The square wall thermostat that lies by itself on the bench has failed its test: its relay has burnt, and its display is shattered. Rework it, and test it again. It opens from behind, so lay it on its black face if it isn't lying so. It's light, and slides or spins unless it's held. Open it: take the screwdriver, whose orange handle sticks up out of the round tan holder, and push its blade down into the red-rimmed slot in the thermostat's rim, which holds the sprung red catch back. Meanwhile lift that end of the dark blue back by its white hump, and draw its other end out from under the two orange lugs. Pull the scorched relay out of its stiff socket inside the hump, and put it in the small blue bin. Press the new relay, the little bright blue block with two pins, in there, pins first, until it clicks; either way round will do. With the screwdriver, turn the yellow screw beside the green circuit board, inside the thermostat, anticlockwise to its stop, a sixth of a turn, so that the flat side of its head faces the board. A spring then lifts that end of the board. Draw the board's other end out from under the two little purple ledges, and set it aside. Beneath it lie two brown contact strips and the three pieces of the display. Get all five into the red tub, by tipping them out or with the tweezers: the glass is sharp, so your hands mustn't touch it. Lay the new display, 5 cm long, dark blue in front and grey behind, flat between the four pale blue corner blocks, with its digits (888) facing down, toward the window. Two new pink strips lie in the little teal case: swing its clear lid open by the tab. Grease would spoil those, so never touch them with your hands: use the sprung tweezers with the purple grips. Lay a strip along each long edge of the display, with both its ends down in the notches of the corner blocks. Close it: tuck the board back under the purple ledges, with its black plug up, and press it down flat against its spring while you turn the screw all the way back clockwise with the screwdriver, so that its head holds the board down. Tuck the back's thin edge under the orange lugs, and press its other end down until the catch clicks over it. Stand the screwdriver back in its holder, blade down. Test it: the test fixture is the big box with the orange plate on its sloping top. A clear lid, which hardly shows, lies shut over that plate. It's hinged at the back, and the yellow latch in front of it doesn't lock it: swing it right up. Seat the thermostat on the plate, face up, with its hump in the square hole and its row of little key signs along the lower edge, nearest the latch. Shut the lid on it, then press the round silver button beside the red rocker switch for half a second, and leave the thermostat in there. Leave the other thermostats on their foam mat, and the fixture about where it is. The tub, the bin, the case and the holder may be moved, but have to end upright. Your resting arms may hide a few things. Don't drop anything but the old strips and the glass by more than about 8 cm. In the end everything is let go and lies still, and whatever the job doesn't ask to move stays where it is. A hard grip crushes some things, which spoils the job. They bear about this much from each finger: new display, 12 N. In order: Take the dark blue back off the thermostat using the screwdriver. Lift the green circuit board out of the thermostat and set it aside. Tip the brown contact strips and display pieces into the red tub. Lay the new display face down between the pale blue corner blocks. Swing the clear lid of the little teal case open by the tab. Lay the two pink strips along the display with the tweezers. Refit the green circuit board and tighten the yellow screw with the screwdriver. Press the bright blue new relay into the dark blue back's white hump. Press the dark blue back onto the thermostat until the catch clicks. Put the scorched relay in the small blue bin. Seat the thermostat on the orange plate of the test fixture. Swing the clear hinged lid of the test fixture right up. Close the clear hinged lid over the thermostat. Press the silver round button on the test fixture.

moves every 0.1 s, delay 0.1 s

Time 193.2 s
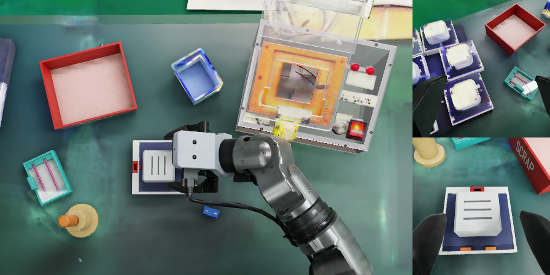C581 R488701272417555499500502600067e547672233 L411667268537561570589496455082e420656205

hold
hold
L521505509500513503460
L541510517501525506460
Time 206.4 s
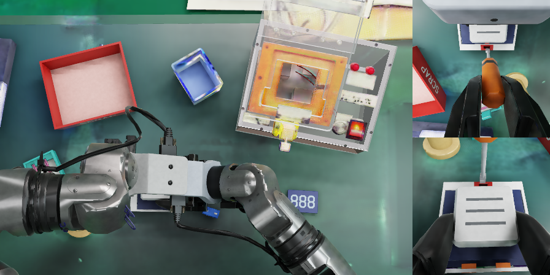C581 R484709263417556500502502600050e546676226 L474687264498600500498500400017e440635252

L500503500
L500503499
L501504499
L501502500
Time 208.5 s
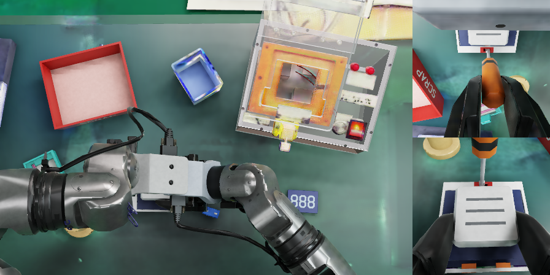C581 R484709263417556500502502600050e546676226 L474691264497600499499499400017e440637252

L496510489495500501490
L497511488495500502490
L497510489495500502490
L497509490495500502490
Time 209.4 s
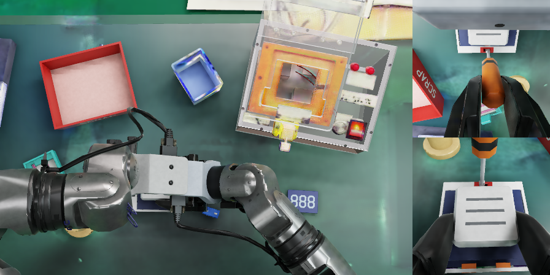C581 R484709263417556500502502600050e546676226 L474691264497600500499500400017e440637252

L497510489495500502490
L496510489495500502490
L497510489495500501490
L497510489495500501490
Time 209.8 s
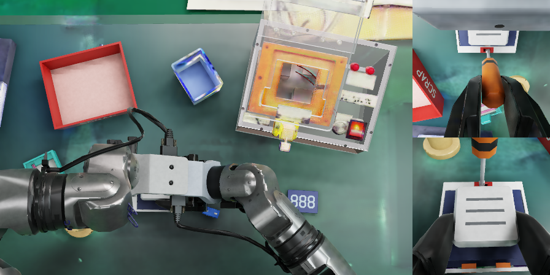C581 R484709263417556500502502600050e546676226 L474691264497600500499500400017e440638252

L497510490495500501490
L497509490495500501490
L494509491495500498490
L491510491496500494490
L492509492496500495490
L495509492496500498490
L496509491496500501490
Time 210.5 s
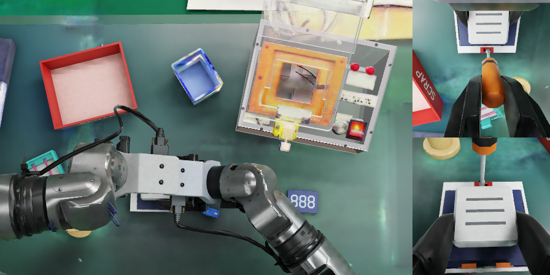C581 R484709263417556500502502600050e546676226 L473691264504600499498499400017e436637249

L496510491495499501490
L496510491496499502490
L496510491496499502490
L496510491496499502490
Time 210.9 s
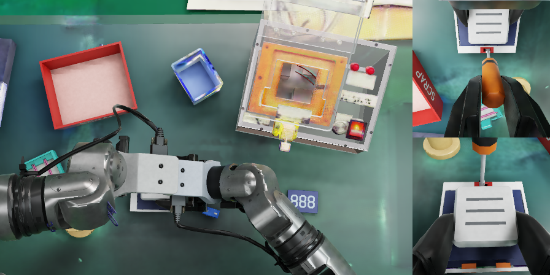C581 R484709263417556500502502600050e546676226 L473691264504600499498499400017e436637249

L497510491496500501490
R501497500500501509490 L497510491496500501490
R502493500500501519490 L497509491496500502490
R503489501499501527490 L496509491496499502490
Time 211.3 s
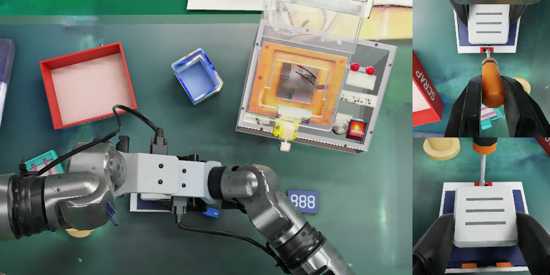C581 R484709263414551501502502600050e546677225 L473691264504600499498499400017e436637249

R504489501499500528490 L496510491496499502490
R500492501499500521490 L496510490495500501490
R496494501500500513490 L497510491496500501490
R496496500500500506490 L496510491496500502490
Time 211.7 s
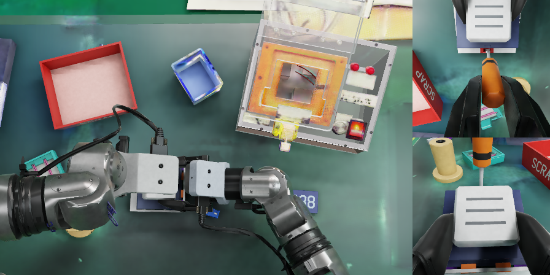C581 R484707263404526501502502600050e546678222 L473691264504600499498499400017e436637249

R498497500500500503490 L496510490495499502490
R499497500 L497510491496499502490
R499498501 L497511490495499502490
R499498501 L497510490496500502490
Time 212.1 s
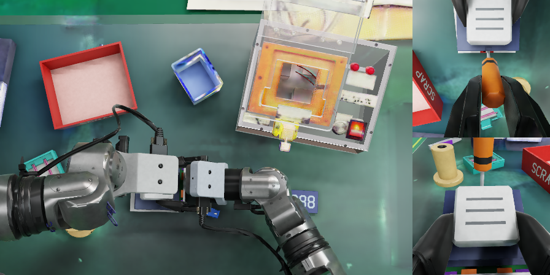C581 R483706263403524501502502600050e545678222 L473691264504600499498499400017e435637249

L496510491496500502490
R499498500 L496510490495500502490
R499498500 L496510490495500502490
L496511490495500502490
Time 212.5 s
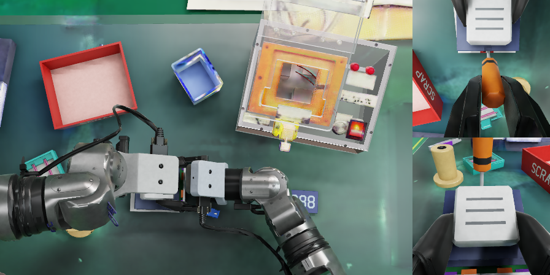C581 R483706263403523502502502600050e545678222 L473691264504600499498499400017e436638249

R500492500500500502490 L496511490495499502490
R500486500 L496511490495499502490
R511481494501498497490 L496510490495499502490
R522482487502497490490 L496510490495500502490
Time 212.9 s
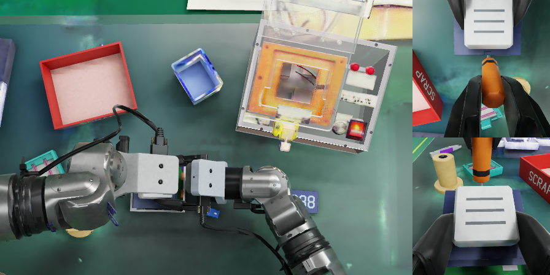C581 R483703263402521501502501600050e546677221 L473691264504600499498499400017e436637249

R536489476503494486490 L496510490495500501490
R538493467503491486490 L496511490495500502490
R543501463503490486490 L497507493497500501490
R544503464503490487490 L499503496499500501490
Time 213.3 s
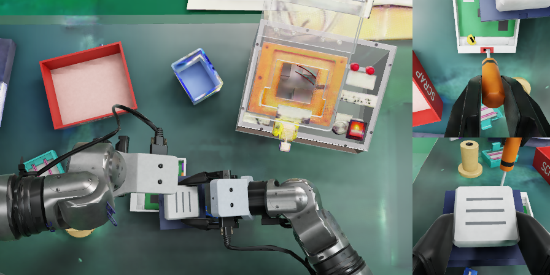C581 R495700254407536494493499600050e557673215 L473691264505600499498499400017e435637249

R543510465502489488490 L500500499500500500490
R542514465501488488490 L501497502502500499490
R533523472500490489490 L500487502
R525531478500492489490 L498478501e498478500
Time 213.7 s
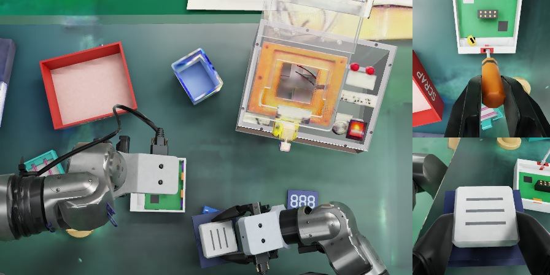C581 R509703241414548482479500598050e565667208 L473690264505600500498500400017e435636249

R514531489500496493490 L496473496501512498490e489468491
R509530492499498495490 L493477488500525495490
R506519496499499497490 L495485488499534495490
R506512497 L500488496501538496490
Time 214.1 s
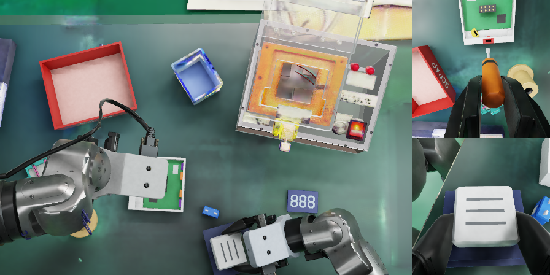C581 R512711237418553477474501597050e565667206 L470681265508600502484504401017e431628246

R505506497 L504494502502540498490
R505505497 L504498507503538500490
R504504498 L506505508504538501490
R504504498 L508509508505537502490
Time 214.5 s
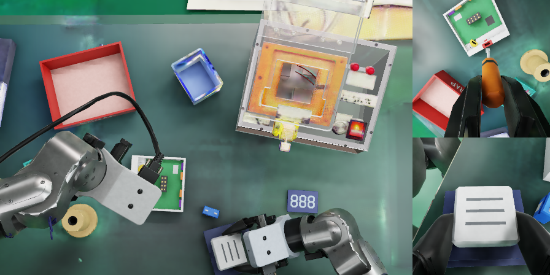C581 R513712237419553477473501596050e565668207 L472679265512599500442507418017e428625243

R504504498 L509520508505534502490
R503503498 L510528508505531502490
R502502499 L506521506503520501490
L502509504502509501490e502509503
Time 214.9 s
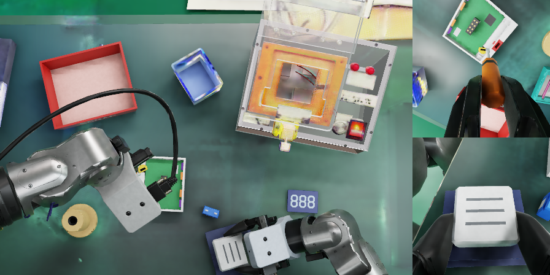C581 R513713236419554477473502596050e565668206 L475686267510599501415509447017e431628246

Le499505500
L502499501
L502497501
L502498500
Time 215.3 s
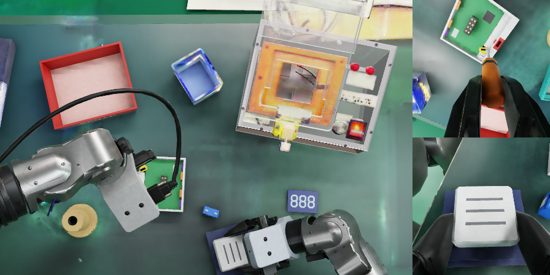C581 R514713236419554477474502596050e565668206 L475688267509600502413509452017e432630246

L502498500
hold
hold
hold
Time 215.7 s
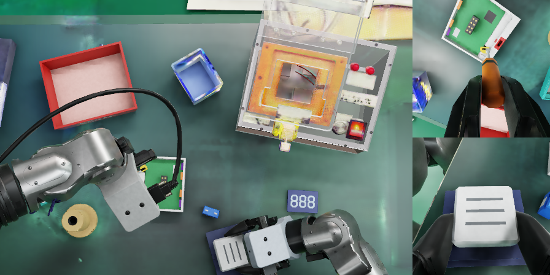C581 R514713236419555477474502596050e565668206 L475687268509600502413509452017e432630246

hold
R500500500500500500515
R500500500500500500515
R500500500500500500514
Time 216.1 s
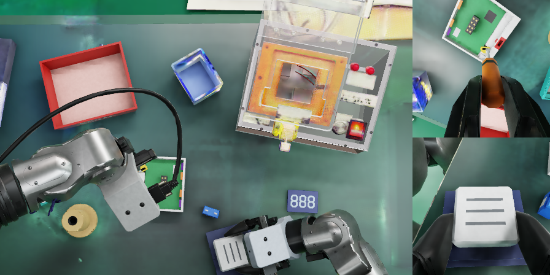C581 R514713236419555477474502596057e565668206 L475687268509600502413509452017e432630246

hold
hold
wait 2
R504488501
R508476503
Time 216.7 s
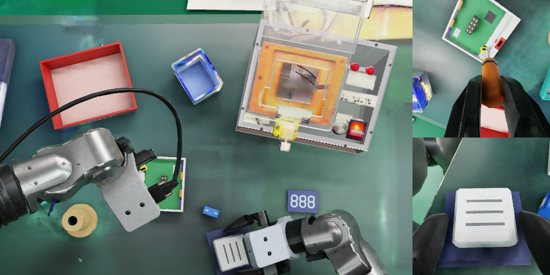C581 R514713236420555477474502596065e565667207 L475687267510600502413509452017e432630246

R494473517500504499500
R478478530501508498500
R464488537500511497500
R461495535500512495500
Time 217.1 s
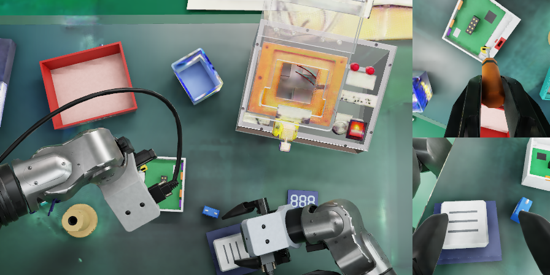C581 R511705243420557481479502598065e565667210 L475687267510600502413509452017e432630246

R458501534500512493500
R458503533500511492500
R458506533500512492500
R460510533501513491500
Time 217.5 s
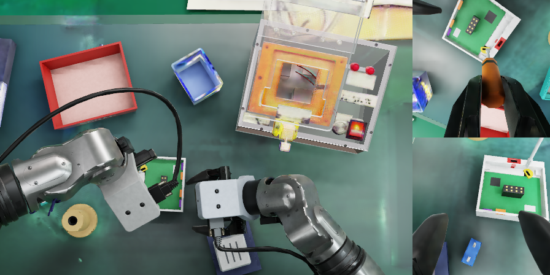C581 R496704256421561492492502600065e556672221 L475687267510600502413509452017e432630246

R476510521501510493500
R491507510500505495500
R500502503
R499499502
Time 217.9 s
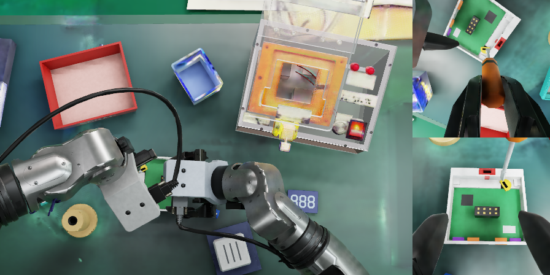C581 R489707262425567500502503600065e548674228 L475687267510600502413509452017e432630246

R497497503
R497496503
R498497503
R499498501
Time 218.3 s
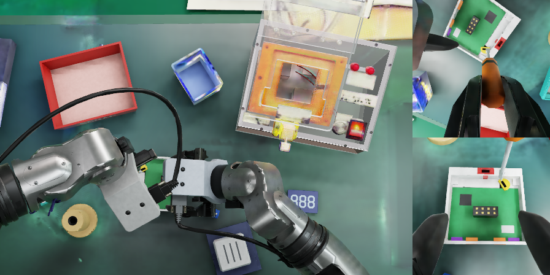C581 R489707263426567500502502600065e548674228 L475687267510600502413509452017e432630246

hold
hold
hold
R498502501501500500474 L500502501
R497505501501500500474 L500503502499500500490
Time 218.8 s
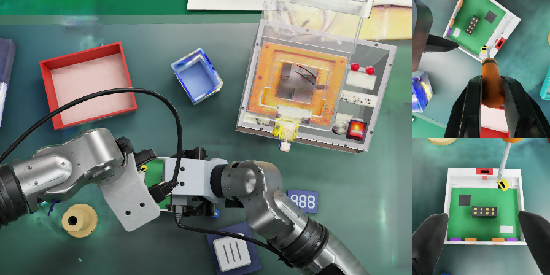C581 R489706263426567500502502600059e548674229 L475687267510600502413509452017e432630246

R495509501501500500485 L500505503
R495512500 L499506503498501500490
R495513499 L499507502
R495514499 L498507502
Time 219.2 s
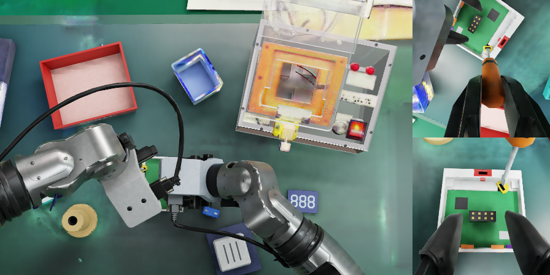C581 R487709264426567501502501600039e546675228 L476688269510599502413509452017e432631247

R497510499 L498505501
R499506498 L498504500
R500503498 L498503499
R500502498 L498503499
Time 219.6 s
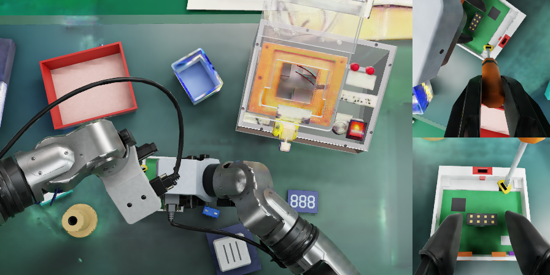C581 R486711264426567501502501600039e545675228 L476689269510599501413509452017e433631248

R500502498 L498503499
R500502498 L498503499
R500502498 L499503499
hold
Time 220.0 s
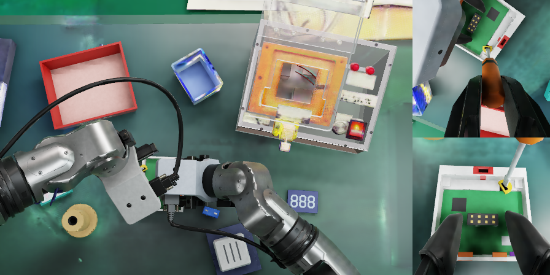C581 R486711264426567501502501600039e545675228 L476689269510600500413509452017e433632248

hold
hold
hold
R500500500500501501461
R500500500500501501461
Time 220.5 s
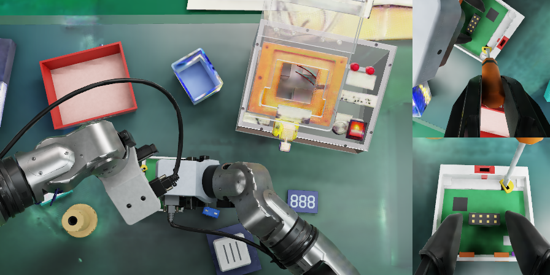C581 R486712263426567501502501600033e545675228 L475690269510600500413509452017e433632248

R501500500499501500475
R501500500499500500475
R501500500500500500475
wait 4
L500500501499500499490
L499501502
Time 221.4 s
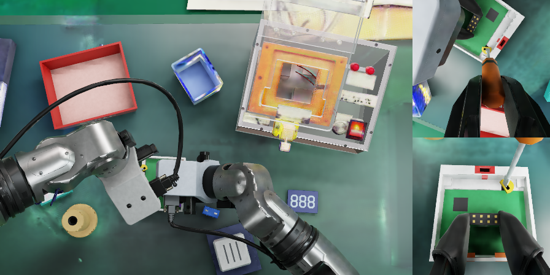C581 R486712263425567501502501600026e545676228 L475690269510600500413509452017e433632248

L500502501
L500502500
hold
hold
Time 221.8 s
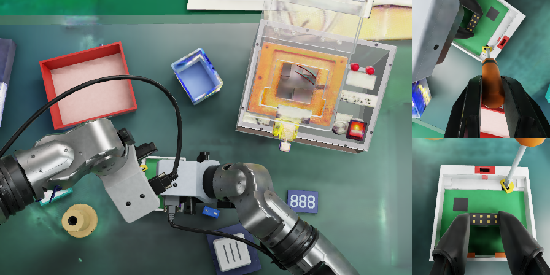C581 R486712263425566501503501600026e545676228 L475690270510599499413509452017e433632248

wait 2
L500502500
L499503499
L499503499498486500490
L499501499497473500490
L499500500495461500490
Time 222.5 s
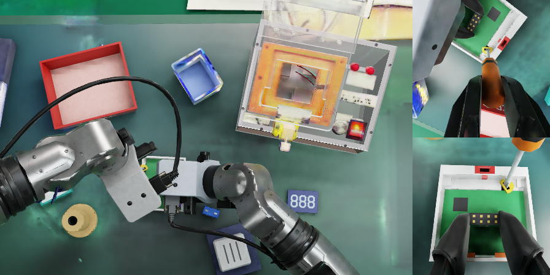C581 R486712263425566501502501600026e545676228 L475691270511599500416509446017e433633248

L499500500495458500490
L499500499495458500490
L499500499496458500490
L499500499496458500490e504514502
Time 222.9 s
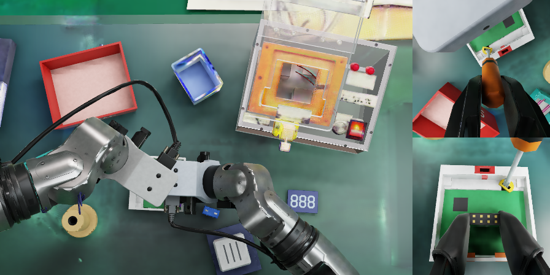C581 R486712263425566501502501600026e545676228 L476691270511599499450505413017e434634248

L499500499495458500490e506516503
L499499500495458500490
L499500500495458500490
L499500499497472500490
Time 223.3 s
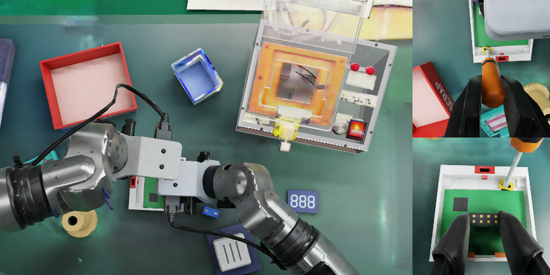C581 R486712263425566501502500600026e545676228 L476691270510599500497500400017e436639249

L499499499499487500490
L499500499501505500490
L499500500501515500490
L499500499501514500490
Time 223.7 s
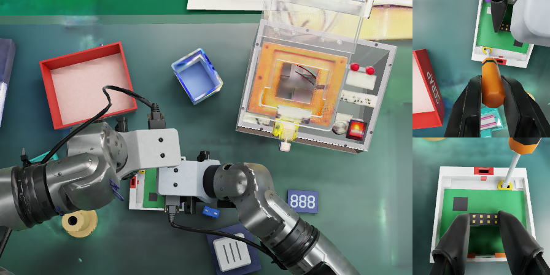C581 R486711264425566502502500600026e545676228 L475691270511599500511499401017e437641250

L499500500501508501490
hold
hold
hold
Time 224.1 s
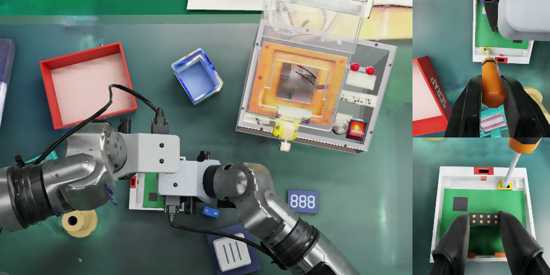C581 R486711264425566502502500600026e545676228 L475691270511599500502500400017e436639249

hold
R501498500499500508490 L499501499500502500490
R501496500499500516490 L499503498500504500490
R501493500499500522490 L499502498499503500490
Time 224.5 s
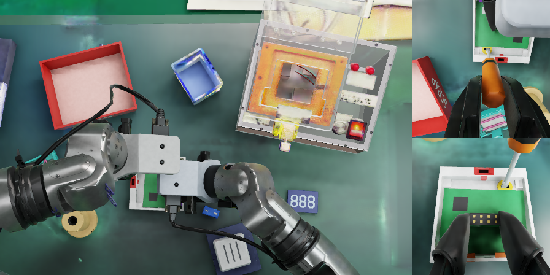C581 R486711264422563502502500600026e546676227 L475691270511599500500500400017e436639249

R502492500499500524490 L499502498
R499493500500500518490 L498502498
R496494500500500512490 L499502498
R496497500500500506490 L499502498
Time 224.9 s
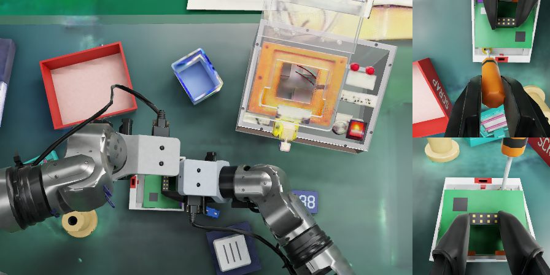C581 R486710264410544501502501600026e547677223 L475691270511599500498500400017e436639249

R497497499500500504490 L499502498
R499494499 L499502498
R499490500 L499502498
R499487500 L499502498
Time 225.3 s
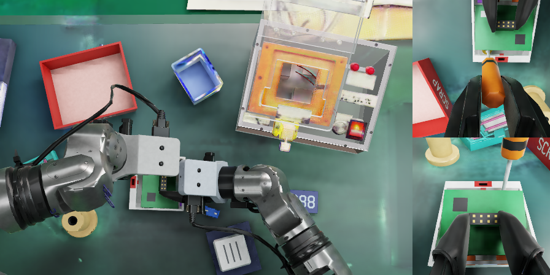C581 R485710263409542502502501600026e546677223 L475691270511599500497500400017e436639249

R498486500 L499502498
R499489500 L499502498
R499492500 L499502498
R499494500 L499502498
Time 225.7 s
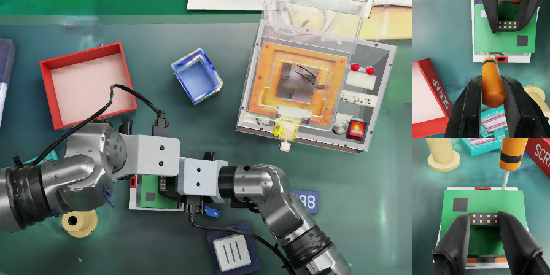C581 R485707263409542502502502600026e547677223 L475691270511599500497500400017e436639249

R499495500 L499502498
R499495500 L499502498
R499495501 L499502498
R499495501 L499502498
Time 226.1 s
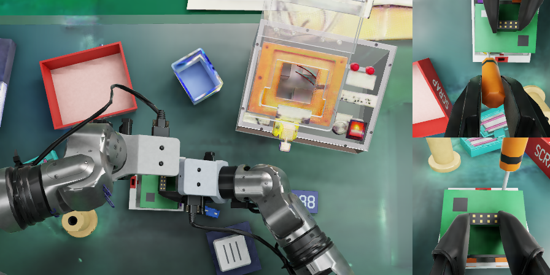C581 R485707263409541502503502600026e547677223 L475691270511599500497500400017e436639249

R499497500 L499502498
R500498500 L499502498
L499502498
L499502498
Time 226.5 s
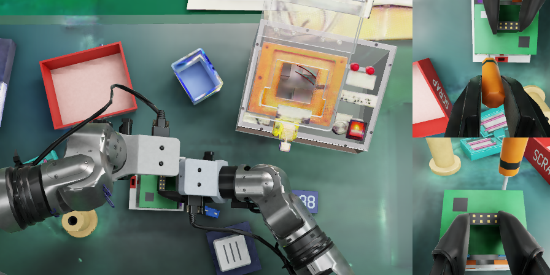C581 R484706263408540502502501600026e547677223 L475691270511599500497500400017e436639249

L499502498
L499502498
L500499499500500500490
L500496501
R500494500500500499490 L499489501
R501488500500500498490 L498482501
R525491502496512491490 L498476502
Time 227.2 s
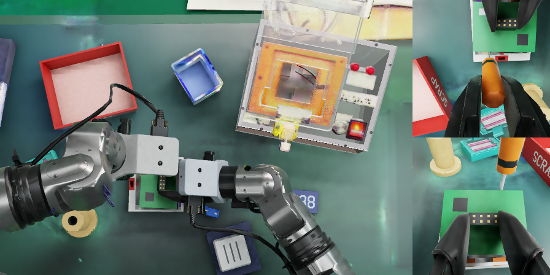C581 R485705263409540502502500600026e548677222 L474690270510600499498499400017e435638249

R548496503493523485490 L499475501
R563502501493531482490 L495479495502514499490
R563503499496532482490 L490484489503527500490
R554512510500527484490 L487489484503537501490
